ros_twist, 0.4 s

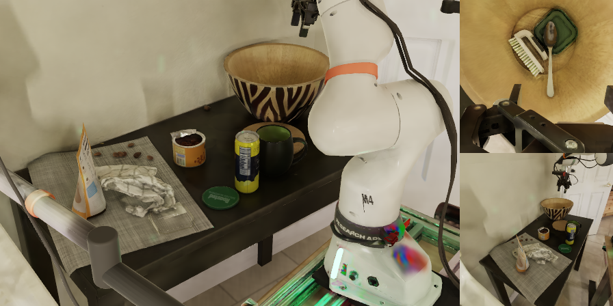R 547 -487 241, 9 13 -99, 79 -61 -1, 89. Camera -441 840 855, 58 -62 -52, -73 -68 0

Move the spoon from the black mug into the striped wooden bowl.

finished: true
